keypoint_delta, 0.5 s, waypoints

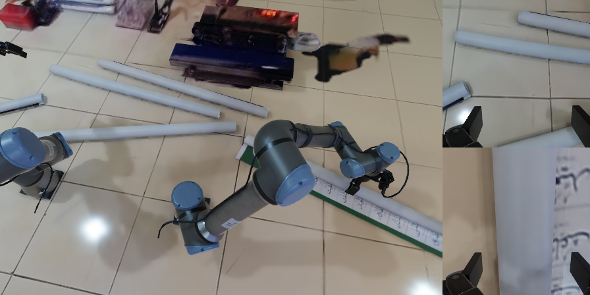R 585 1112 441, -1 100 0, -50 -1 -87, 87. L -823 723 840, 11 88 46, 99 -3 -17, 88. Camera 1149, 0 87 50, 100 0 0

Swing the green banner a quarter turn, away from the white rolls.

R500510501499500499499499499
